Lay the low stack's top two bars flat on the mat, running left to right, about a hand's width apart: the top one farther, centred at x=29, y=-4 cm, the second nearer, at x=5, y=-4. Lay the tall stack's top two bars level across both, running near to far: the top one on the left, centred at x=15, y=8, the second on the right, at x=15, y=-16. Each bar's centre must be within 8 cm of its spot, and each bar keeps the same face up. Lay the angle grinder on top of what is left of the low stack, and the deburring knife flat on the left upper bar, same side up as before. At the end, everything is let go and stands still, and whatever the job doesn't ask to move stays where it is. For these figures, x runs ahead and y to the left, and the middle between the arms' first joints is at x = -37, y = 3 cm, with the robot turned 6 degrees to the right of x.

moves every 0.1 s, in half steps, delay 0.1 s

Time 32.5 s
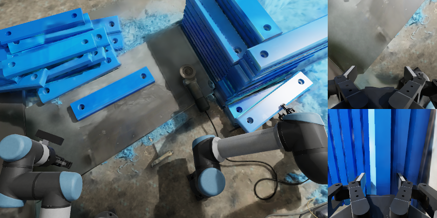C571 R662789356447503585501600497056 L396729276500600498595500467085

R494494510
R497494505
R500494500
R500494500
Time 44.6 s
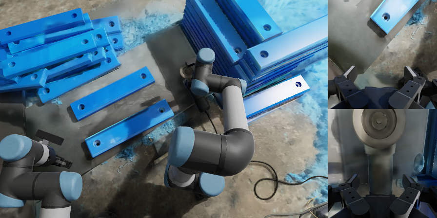C571 R547777383500600502591499541078 L396729276500600498595500467085

R500506492
R501504494
R501504496
hold
hold
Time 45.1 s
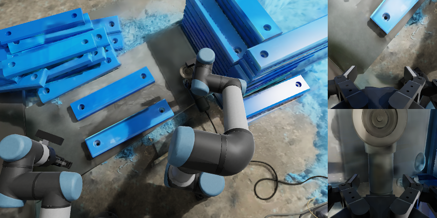C571 R547778382500600500591500541078 L396729276500600498595500467085

hold
R500512500
R498524500
R498542500498498500500
R498552500
R498554500
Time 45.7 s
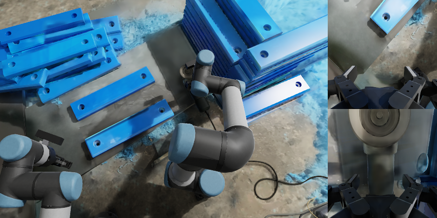C571 R547783382500600500591500541078 L396729276500600498595500467085

R498548500
R498544500
R498542500
R498534500
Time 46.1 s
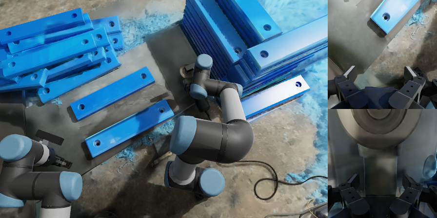C571 R547790382500600499591500542078 L396729276500600498595500467085

R498524498
R498512498
R498504500
hold
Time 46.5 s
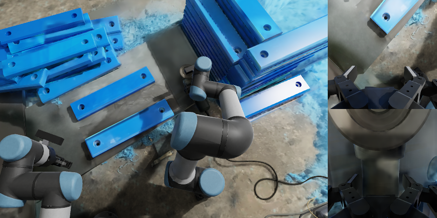C571 R547795382500600499591500542078 L396729276500600498595500467085

hold
R498498500500500500460
R498496500500500500460
R498490500500500500460
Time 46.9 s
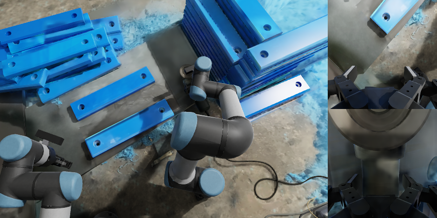C571 R547795382500600499591500542070 L396729276500600498595500467085

R498484502502500500460
R500478502502500500460
R501474504502500500460
R502456500502500500460
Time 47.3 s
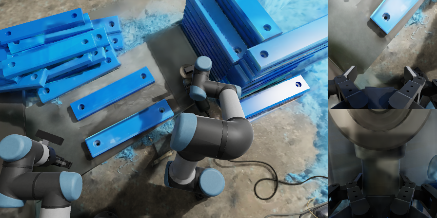C571 R546794381500600498591501542062 L396729276500600498595500467085

R504440499
R506428499
R506428501
R505442503
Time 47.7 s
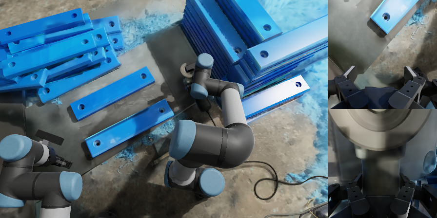C571 R547786379500600498591501542062 L396729276500600498595500467085

R505456505
R503474505
R504480507
R504484507
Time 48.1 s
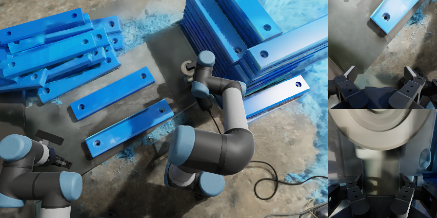C571 R547781379500600498591501542062 L396729276500600498595500467085

R504486507
R504486507
R502486508
R501490506
R501494504
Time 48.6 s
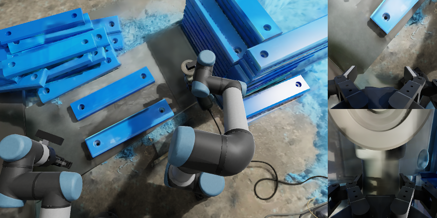C571 R547780379500600499591501542062 L396729276500600498595500467085

R500496502
hold
R506496489
R509494476500502500490
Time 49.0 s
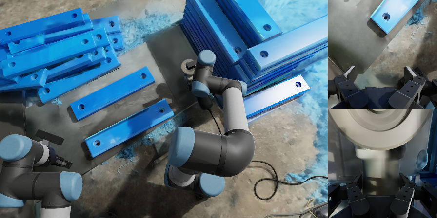C571 R547779380500600499591500542062 L396729276500600498595500467085

R519488438500506500490
R526484412500510500490
R534480384500514500490
R537478377500514502490
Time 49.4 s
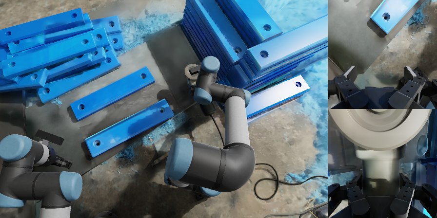C571 R551776368500600500593500538062 L396729276500600498595500467085

R539476369498514502490
R539478369498514500490
R544480372498518500490
R548482375500522502490
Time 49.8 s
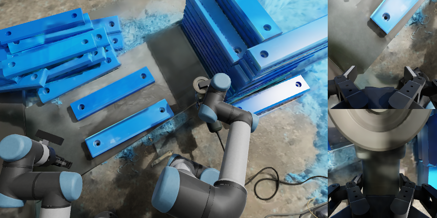C571 R558772348500600500595500530062 L396729276500600498595500467085

R563484384499530504490
R572488390499536504490
R595496412499550506490
R608504431500558508490
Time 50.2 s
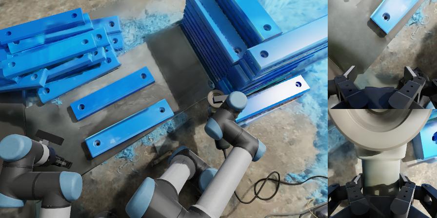C571 R571768325499600500600501509062 L396729276500600498595500467085

R620510470500564508490
R624514495500566508490
R622516533499564506490
R618516554499562506490
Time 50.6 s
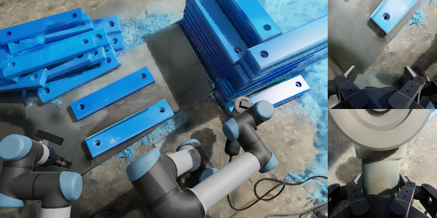C571 R591768319496600502596505474062 L396729276500600498595500467085

R609516576501556504490
R604516584500554502490
R598518591500550502490
R594518594500548502490
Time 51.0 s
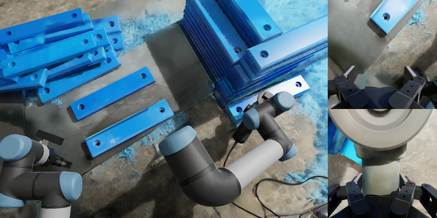C571 R614771333495600504577507437062 L396729276500600498595500467085

R592518594500548502490
R592518594500548502490
R580524585500540502490
R566528576500532502490
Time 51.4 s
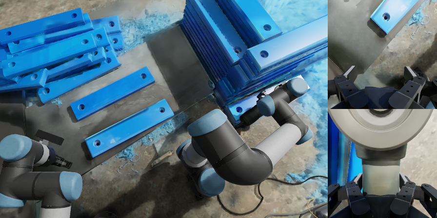C571 R632773350496600506554507416062 L396729276500600498595500467085

R542536560498520502490
R530538553498514500490
R515542540
R510540535
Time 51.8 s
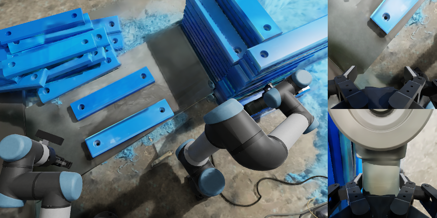C571 R641778360497600506543507410062 L396729276500600498595500467085

R504536528
R503532524
R499520515
R498512509
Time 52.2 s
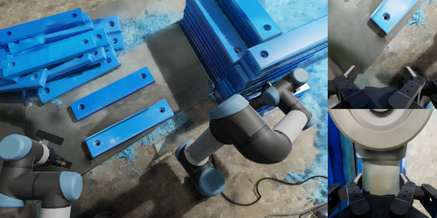C571 R642784365497600506542507410062 L396729276500600498595500467085

R497506503
R497506503
R497506503
R497506503
R498504500
hold
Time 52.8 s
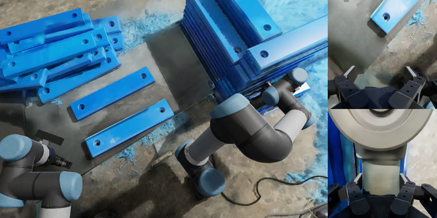C571 R642784365497600506542507410062 L396729276500600498595500467085

hold
R498500500500500502514
R498500500500500502513
R500486500500500500513
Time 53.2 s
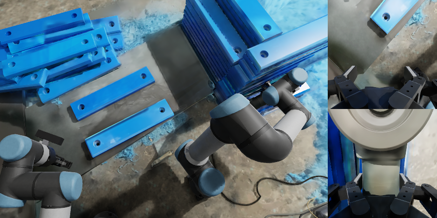C571 R642785365497600506542507410063 L396729276500600498595500467085

R502474498500500500510
R501450494
R500434492
R495416485
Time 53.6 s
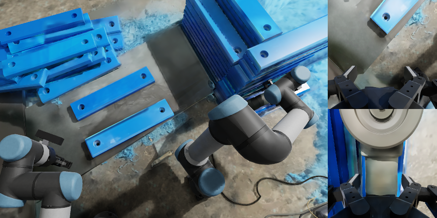C571 R642779365497600507542507410074 L396729276500600498595500467085

R486410481500498500500
R455406461498492498500
R431406446498486498500
R406406428496482499500
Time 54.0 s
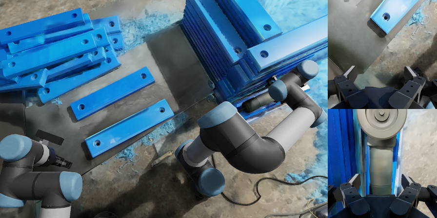C571 R637762361498600506545507411074 L396729276500600498595500467085

R398408426496480499500
R388408430494474499500
R385408441496470499500
R379406461496460499500
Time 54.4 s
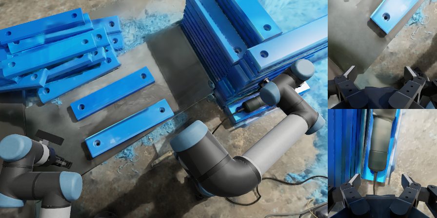C571 R619744349498600504557504418074 L396729276500600498595500467085

R374406476496456499500
R373410507496444499500
R375414529496438499500
R383426565498430498500
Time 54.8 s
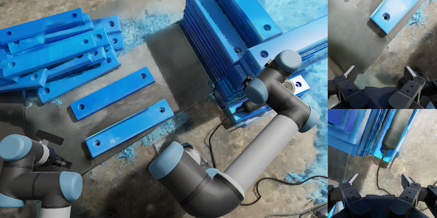C571 R597726347499600502579502439074 L396729276500600498595500467085

R390436586498428498500
R403452609498426500500
R414460621496426501500
R437478631496426501500
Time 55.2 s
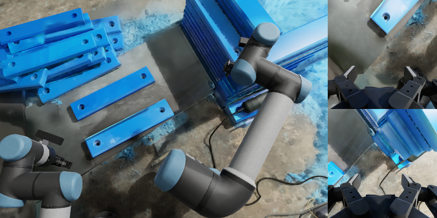C571 R578714364500600501598500481074 L396729276500600498595500467085

R454490635498428500500
R493516626498436500500
R521530616498446500500
R553548591496462501500
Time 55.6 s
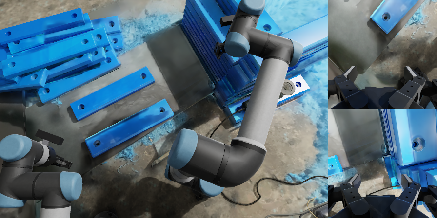C571 R572712389500600501597500525074 L396729276500600498595500467085

R563552572498472500500
R557544543498484500500
R540532526498492500500
R520518508
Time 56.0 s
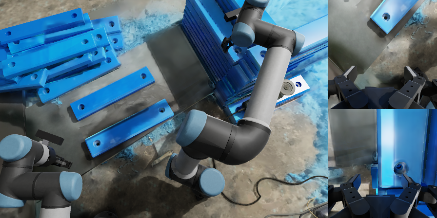C571 R581719401500600501591500541074 L396729276500600498595500467085

R509512502
R503506497
R503506497
R503506497
R502506498
R502506498
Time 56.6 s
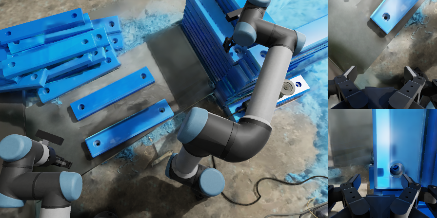C571 R583720402500600500591500541074 L396729276500600498595500467085

R502504498
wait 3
R500514502500498500482
R499526506500498500482
R499540506500500500482
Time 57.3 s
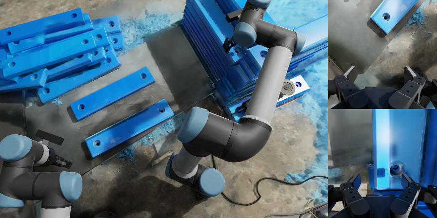C571 R583721402500600500591500541074 L396729276500600498595500467085

R499544504
R498542502
R498534502
R498526500
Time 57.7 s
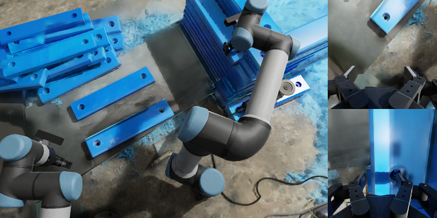C571 R584729403500600500591500541056 L396729276500600498595500467085

R498520500
R498512500
R498504500
hold
